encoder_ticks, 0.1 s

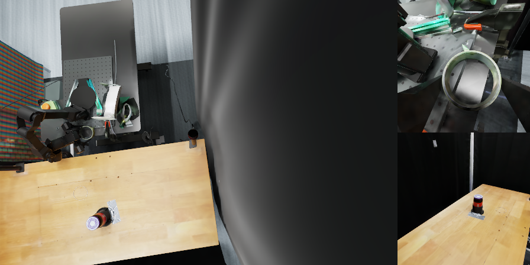R joints -28 106 42 -69 -17 -141, 110 0 10, -43 57 -70, 89 36 -26, 86. Camera 355 656 1259, -16 1 -99, 7 100 0
1731,3255,2531,1260,1849,446,86

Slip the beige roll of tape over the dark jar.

1748,3248,2509,1280,1836,456,86
